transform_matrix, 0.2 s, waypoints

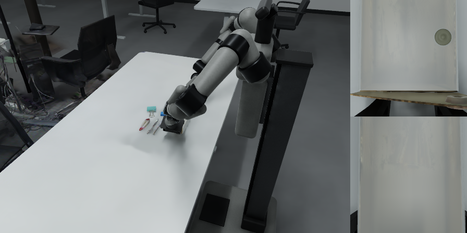R 317 -127 18, 1 49 -87, 100 -1 1, 74. L 314 55 22, -1 -50 -87, -100 1 0, 39. Camera -34 1058 870, 27 -77 -58, -95 -33 0
right matrix: 0.002 1.000 0.012 0.317 0.872 -0.008 0.490 -0.127 0.490 0.010 -0.872 0.018; gripper: 0.074
left matrix: -0.007 -1.000 -0.005 0.314 -0.868 0.008 -0.496 0.055 0.496 0.001 -0.868 0.022; gripper: 0.039

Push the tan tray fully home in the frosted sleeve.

right matrix: 0.003 1.000 -0.002 0.315 0.860 -0.002 0.511 -0.131 0.511 -0.004 -0.860 0.019; gripper: 0.068
left gripper: 0.040
